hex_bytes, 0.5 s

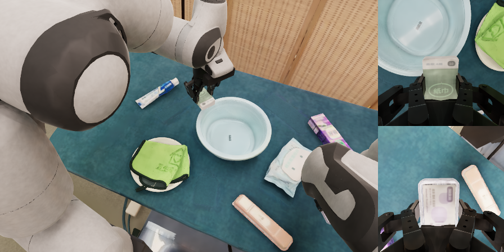R 361 641 191, 3 100 0, -97 3 -23, 56. L 44 650 551, -2 100 -5, -85 -4 -52, 43. Camera 823, 0 83 55, 100 0 0

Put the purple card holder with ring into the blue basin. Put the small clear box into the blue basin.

8038057FF7E97FC7F4D06C7D69B9D07C37FF774F6B
